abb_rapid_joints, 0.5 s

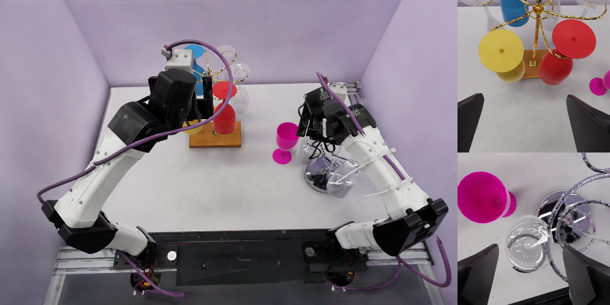R joints 23 76 84 -66 27 34, 291 -242 266, 63 -22 -74, -32 -95 1, 72. L joints -45 81 109 -60 -35 -22, 299 126 413, 90 -10 -42, -8 -100 5, 91. Camera -204 25 954, 53 0 -84, -2 -100 -2
T_ROB_R: MoveAbsJ [22.8,75.6,84.4,-65.9,26.5,33.7], vmax, fine, tool0;
T_ROB_R: g_MoveTo 71.9;
T_ROB_L: MoveAbsJ [-45.0,80.7,108.8,-59.6,-34.6,-22.5], vmax, fine, tool0;
T_ROB_L: g_MoveTo 90.8;

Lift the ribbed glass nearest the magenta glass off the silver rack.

T_ROB_R: MoveAbsJ [22.3,74.1,80.0,-61.7,25.6,32.3], vmax, fine, tool0;
T_ROB_R: g_MoveTo 72.1;
